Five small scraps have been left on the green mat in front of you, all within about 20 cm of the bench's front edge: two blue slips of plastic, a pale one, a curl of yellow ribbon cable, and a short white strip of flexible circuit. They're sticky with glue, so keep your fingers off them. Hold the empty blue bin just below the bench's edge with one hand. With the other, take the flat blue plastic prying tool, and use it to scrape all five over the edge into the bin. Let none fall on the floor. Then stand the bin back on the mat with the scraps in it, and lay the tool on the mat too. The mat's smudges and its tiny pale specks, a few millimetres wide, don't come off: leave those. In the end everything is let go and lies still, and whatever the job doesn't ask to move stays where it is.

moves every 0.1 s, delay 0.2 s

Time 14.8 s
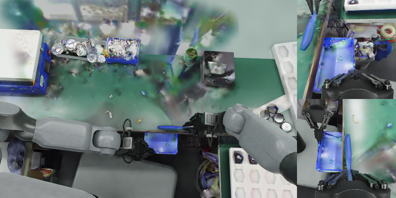C573 R533790309454588510505491599011e589654245 L506811285563578499498499400003e380714295

R469500552500498499490 L451500502
R463500560 L455501501
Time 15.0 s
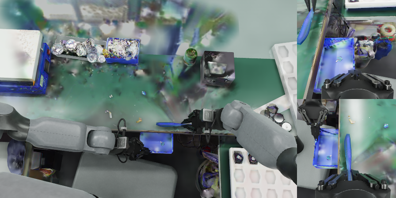C573 R531790314454588510506491599011e587655249 L500811286563578499499500400003e375712295

R460500562 L465500500
R461501561 L484498498e485496493
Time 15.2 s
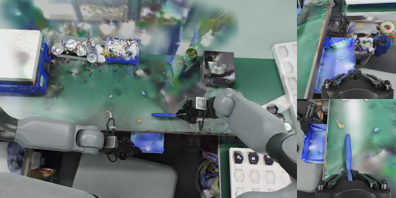C573 R525790325455589510506492599011e582657258 L490812287563578499499500400003e368709294

R461501561 L494500500e494501495
R467503550501498500490
